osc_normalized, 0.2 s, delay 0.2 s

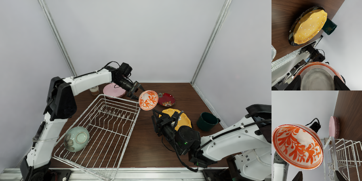R 228 -90 163, 88 47 0, -1 0 -100, 44. L 338 -41 189, -30 -83 -46, 46 -55 70, 48. Camera -87 6 582, 77 0 -63, 0 -100 0

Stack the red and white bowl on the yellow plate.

[0.000, 0.000, 0.000, 0.000, 0.000, 0.000, 0.06, 0.000, 0.000, 0.003, 0.000, 0.000, 0.000, 0.86]
